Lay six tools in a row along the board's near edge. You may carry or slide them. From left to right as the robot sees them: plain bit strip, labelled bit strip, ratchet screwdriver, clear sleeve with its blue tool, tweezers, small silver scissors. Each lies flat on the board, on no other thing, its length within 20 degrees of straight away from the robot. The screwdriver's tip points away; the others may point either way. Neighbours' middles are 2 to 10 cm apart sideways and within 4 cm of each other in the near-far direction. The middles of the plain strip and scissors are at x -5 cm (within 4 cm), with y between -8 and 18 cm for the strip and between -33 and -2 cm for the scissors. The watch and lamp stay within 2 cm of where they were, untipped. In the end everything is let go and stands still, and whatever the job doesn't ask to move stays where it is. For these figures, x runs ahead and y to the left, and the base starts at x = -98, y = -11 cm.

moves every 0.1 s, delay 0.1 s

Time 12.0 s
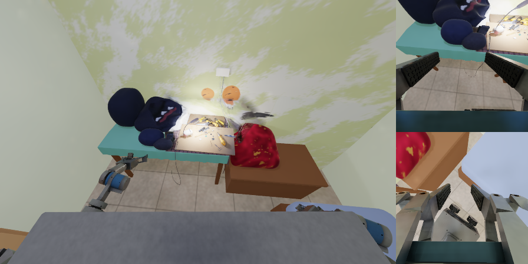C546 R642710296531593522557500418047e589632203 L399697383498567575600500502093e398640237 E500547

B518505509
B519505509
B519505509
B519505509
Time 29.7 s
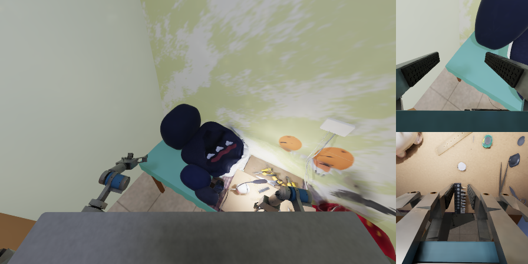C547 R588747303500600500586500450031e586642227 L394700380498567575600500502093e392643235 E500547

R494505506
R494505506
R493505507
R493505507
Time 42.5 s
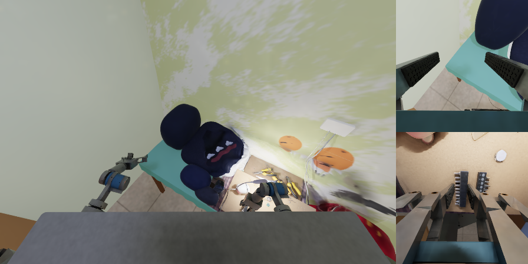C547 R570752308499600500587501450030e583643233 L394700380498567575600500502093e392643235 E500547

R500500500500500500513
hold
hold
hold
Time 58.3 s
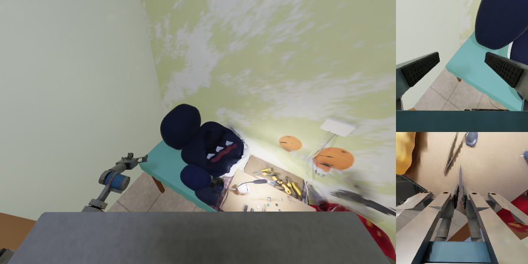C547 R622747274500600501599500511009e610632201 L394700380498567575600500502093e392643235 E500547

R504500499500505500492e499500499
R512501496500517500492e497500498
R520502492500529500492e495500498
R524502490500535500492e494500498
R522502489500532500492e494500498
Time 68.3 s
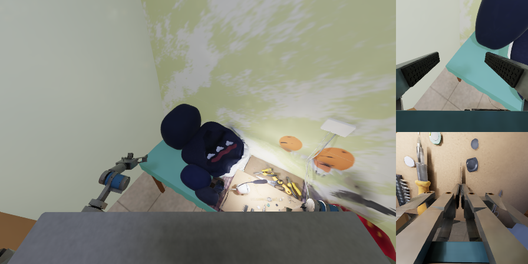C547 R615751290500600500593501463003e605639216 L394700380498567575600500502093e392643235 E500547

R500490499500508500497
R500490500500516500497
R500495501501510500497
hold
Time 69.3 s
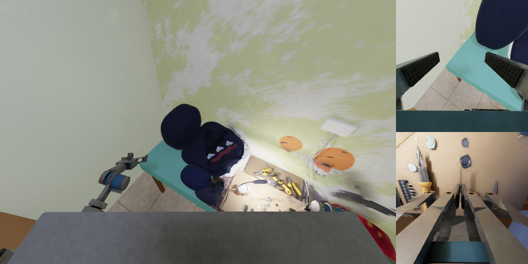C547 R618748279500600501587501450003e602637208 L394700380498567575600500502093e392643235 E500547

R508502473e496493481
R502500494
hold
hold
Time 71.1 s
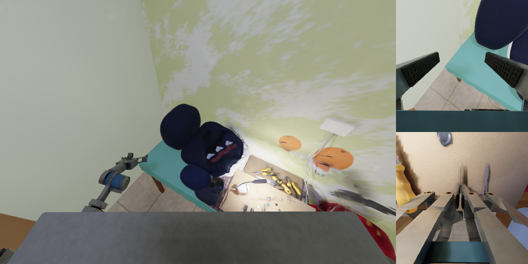C547 R620752276500600501586501449003e601635204 L394700380498567575600500502093e392643235 E500547

R500501500500500500525
R500501500500500500525
R500500500500500500519
hold
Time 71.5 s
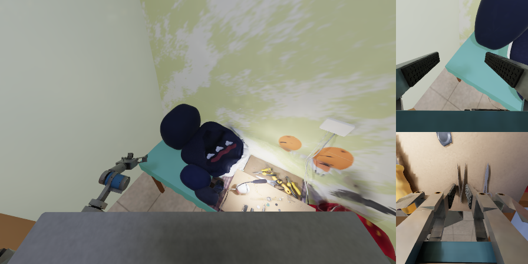C547 R620752276500600501586501449026e601636204 L394700380498567575600500502093e392643235 E500547

hold
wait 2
R500497500
R500495500
R500494500500508500540
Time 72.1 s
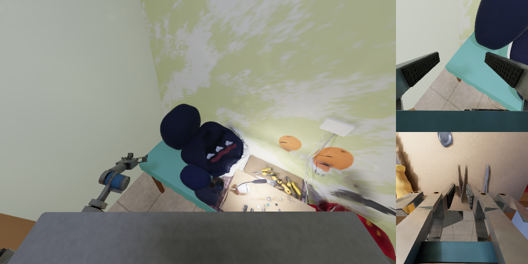C547 R620750276500600501585501447032e600636204 L394700380498567575600500502093e392643235 E500547

R500493500500517500540
R499496500499510500528
R499499500499501500510
hold
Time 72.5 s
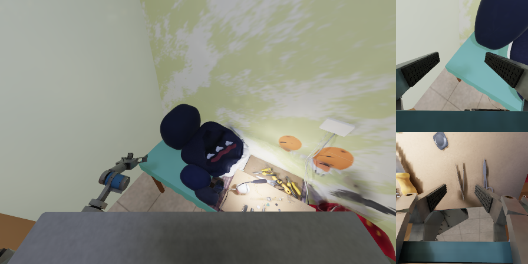C547 R619749276500600500578500438065e598636204 L394700380498567575600500502093e392643235 E500547

hold
hold
R505500501500503500500e500500501
R518500504500509498500e502502506
R533500509500517497500e504504514
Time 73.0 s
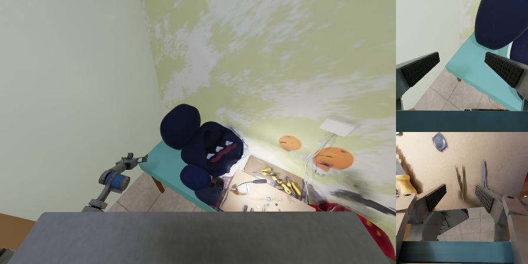C547 R622749276501600500574500433066e599637207 L394700380498567575600500502093e392643235 E500547

R545500513501524496500e506506521
R552499514501530495500e507506526
R556498514501535496500e509506531
R555497513502538497500e510505534
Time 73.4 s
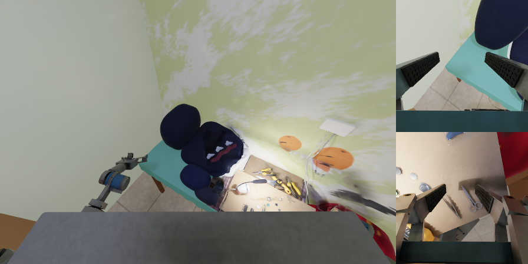C547 R644749282507600499536497407066e601639217 L394700380498567575600500502093e392643235 E500547

R549497512503539499500e510503535
R541497511503539500500e510502536
R533498511503538501500e511500535
R525499511503535503500e511498533
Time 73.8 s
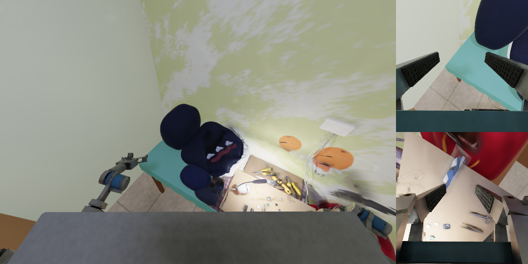C547 R664748286506600499470501405066e606639232 L394700380498567575600500502093e392643235 E500547

R517499511502530504500e510497529
R510499511502525504500e508497524
R505499509502518503500e505497517
R502499505501510502500e503498509
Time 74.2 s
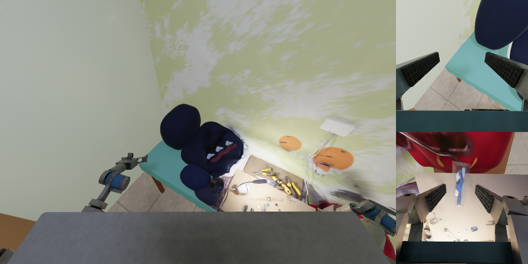C547 R668748290500600501440501420066e609639241 L394700380498567575600500502093e392643235 E500547

R501500502500503501500e502499504
hold
hold
hold
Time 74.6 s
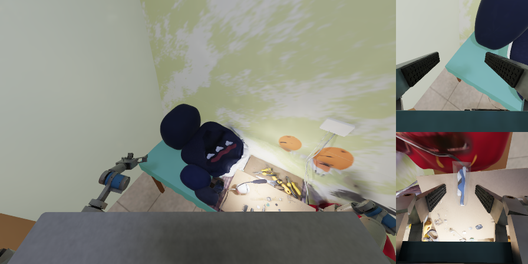C547 R668748290500600501439501421066e609638243 L394700380498567575600500502093e392643235 E500547

hold
R500504501
R500508501500501500500
R499506500
R500505500
R500507500
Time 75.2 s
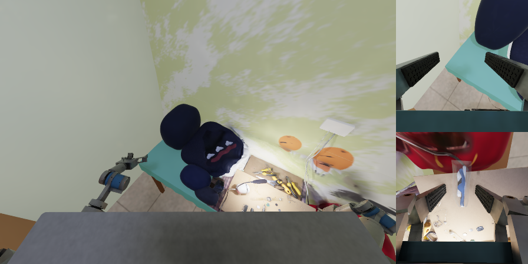C547 R668751290500600501438500421066e610638243 L394700380498567575600500502093e392643235 E500547

R500504500
R500502500
R500503500
R500503500
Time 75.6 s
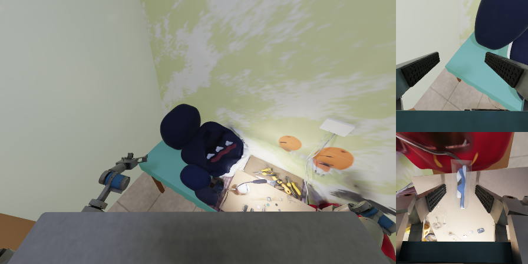C547 R668752290500600501438500422066e610638244 L394700380498567575600500502093e392643235 E500547

R500502500
R500501500500500500462
R500500500500500500462
R500500500500500500474
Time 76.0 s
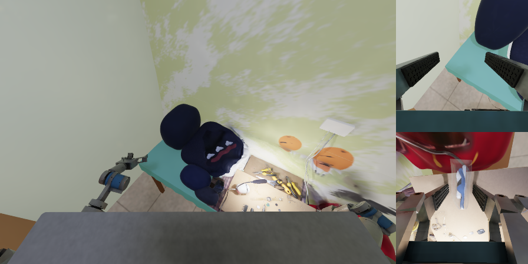C547 R668753290500600501438500422044e610638244 L394700380498567575600500502093e392643235 E500547

R500500500500500500484
R500500501500500500485
R500500501500500500485
R500498500
R500495500
R500492500
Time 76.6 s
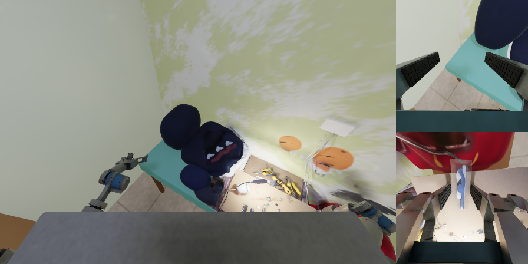C547 R668752291500600501438501422044e610638244 L394700380498567575600500502093e392643235 E500547

R500491500
R500491500500492500490
R499491500500483500490
R499495499500490500490
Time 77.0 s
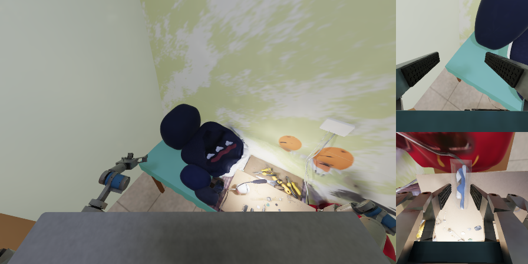C547 R668748291500600501449501414044e610638242 L394700380498567575600500502093e392643235 E500547

hold
hold
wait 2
R499500500499497499490e499500499
R495499499499489498490e496502493
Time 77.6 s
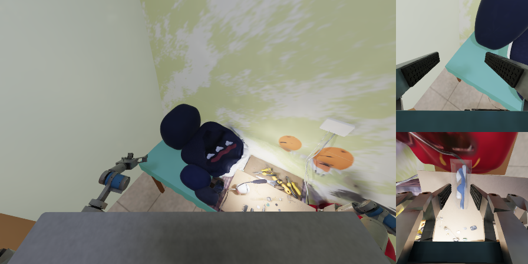C547 R668747291500600501451501413044e610638240 L394700380498567575600500502093e392643235 E500547

R489498499498479497490e493503486
R480498499497470496490e491504479
R470499501497463496490e488503473
R456500501497458498490e487503469
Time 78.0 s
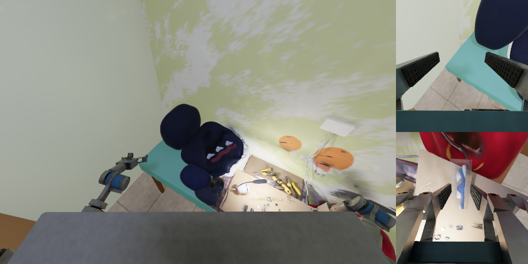C547 R661746291507600499494499400043e606639232 L394700380498567575600500502093e392643235 E500547

R442501500497455500490e487501466
R431501498498454501490e487499465
R424501492498455503490e487498465
R423501489498460504490e489496470
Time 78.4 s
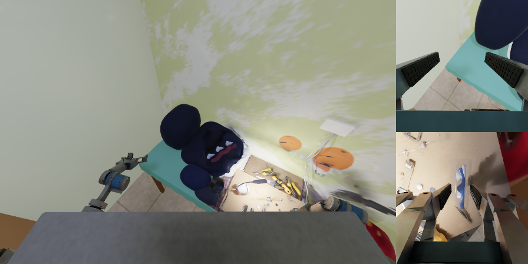C547 R632746290506600500560497420043e601639219 L394700380498567575600500502093e392643235 E500547

R429500487499467505490e492496475
R443499487500475505490e494496480
R466499491500485503490e496497488
R488500496500495501490e499499497
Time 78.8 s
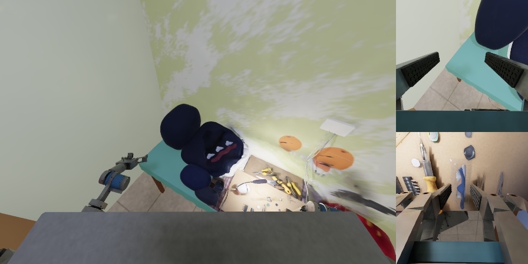C547 R608746286500600501586500449043e598638210 L394700380498567575600500502093e392643235 E500547

R498500500
hold
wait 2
R499503500
R498506500
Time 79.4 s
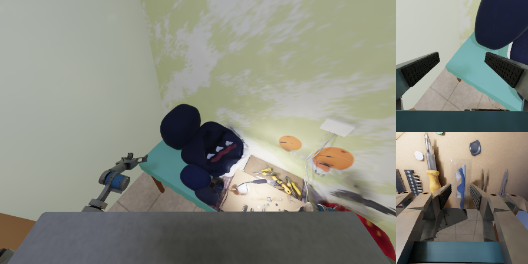C547 R607747285500600501586501449043e598638210 L394700380498567575600500502093e392643235 E500547

R498509500
R498511501
R498510501
R499508501
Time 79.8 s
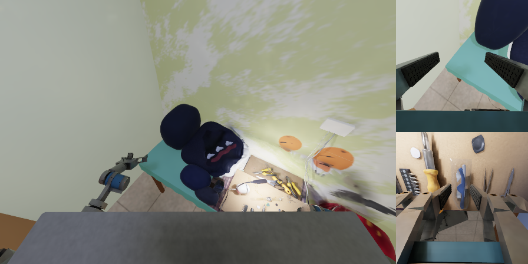C547 R607751285500600501586501449043e597638210 L394700380498567575600500502093e392643235 E500547

R500506500
R500504500
R500503500
hold
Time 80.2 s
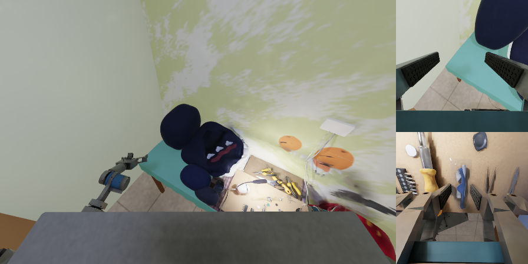C547 R607752285500600501586501449043e597638211 L394700380498567575600500502093e392643235 E500547

R500501500500500500518
R500500501500500500518
R500500501500500500514
hold
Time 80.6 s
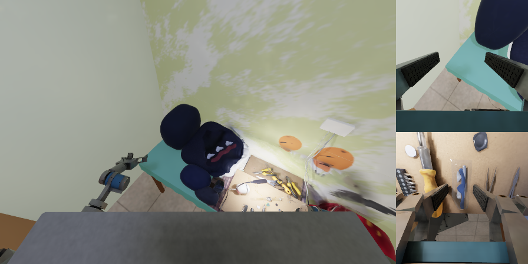C547 R607753286500600501586501449058e597639211 L394700380498567575600500502093e392643235 E500547

hold
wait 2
R500497500
R500495499
R500492500
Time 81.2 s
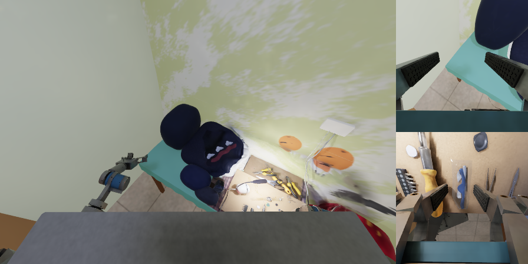C547 R607751286500600501586501449058e597638211 L394700380498567575600500502093e392643235 E500547

R500489500
R500488500
R500488500
R500488500
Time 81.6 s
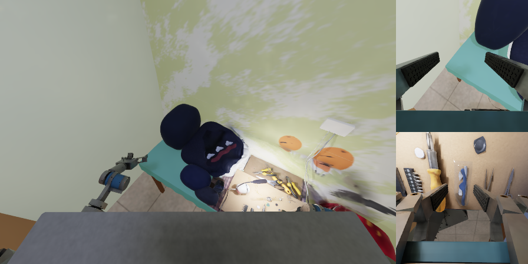C547 R606746286500600501587501450058e597638210 L394700380498567575600500502093e392643235 E500547

R500488500
R500488500
R500488500
R501493500
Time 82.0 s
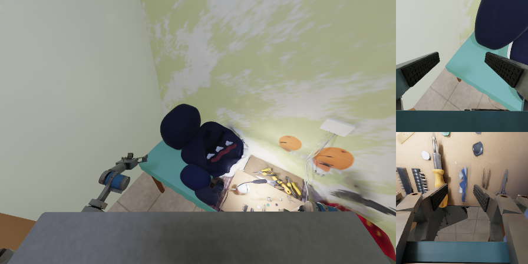C547 R606741286500600501587501450058e598638209 L394700380498567575600500502093e392643235 E500547

hold
hold
hold
R507501495499500500500e503499499
R526501483498500501500e509496493
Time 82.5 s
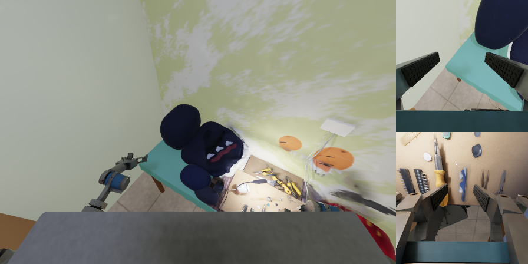C547 R609741284499600500587501450058e601636207 L393700380498567575600500502093e392643234 E500547

R549500469497501502500e517492486
R567496460498502501500e523487481
R577489458e527484478
R579482460e528482479
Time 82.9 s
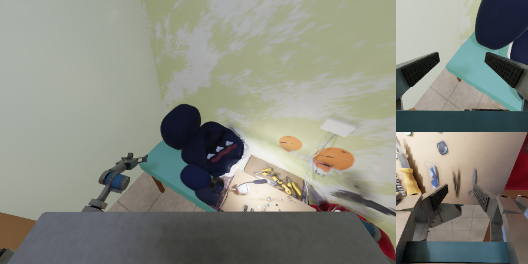C547 R634739270498600498586501450058e607633201 L394700380498567575600500502093e392643235 E500547

R574477466502500499500e526482482
R559478476503500498500e520485485
R537485485e512490492
R514494494e505496498
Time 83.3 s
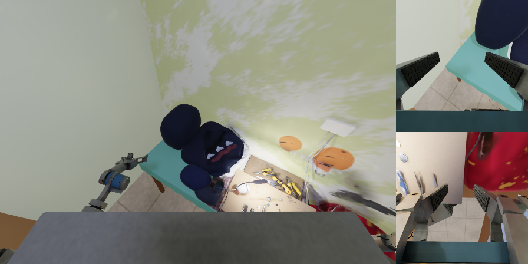C547 R660730259500600501586500449058e616627195 L394700380498567575600500502093e392643235 E500547

R503499499
hold
hold
hold
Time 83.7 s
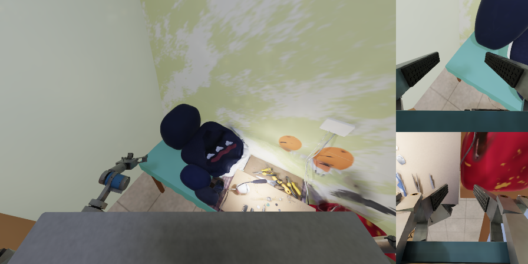C547 R660730259500600501586500449058e617626195 L394700380498567575600500502093e392643235 E500547

hold
hold
hold
hold
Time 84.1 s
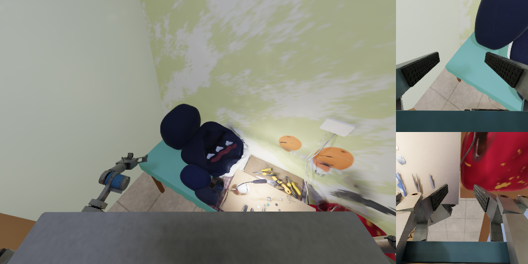C547 R660730259500600501586500449058e617626195 L394700380498567575600500502093e392643235 E500547

hold
hold
hold
hold
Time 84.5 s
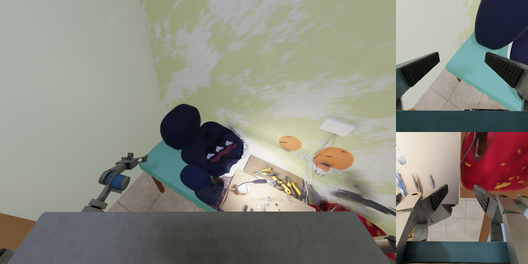C547 R660730259500600501586500449058e617626195 L394700380498567575600500502093e392643235 E500547

hold
hold
hold
hold
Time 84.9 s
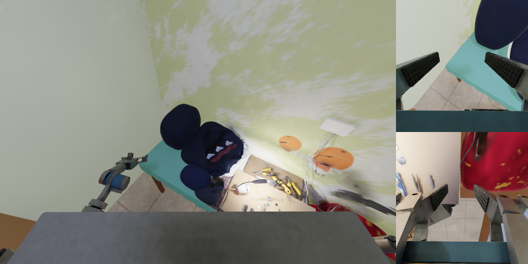C547 R660730259500600501586500449058e617626195 L394700380498567575600500502093e392643235 E500547

done
